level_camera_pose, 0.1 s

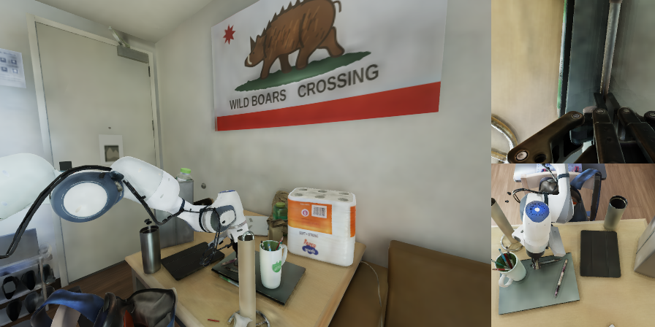R 5 526 741, 24 97 -6, 50 -7 86, 7. Camera 568, 0 11 99, 100 2 0
R501631435524597494550493586007

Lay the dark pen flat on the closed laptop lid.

R502631437520598497550493587000
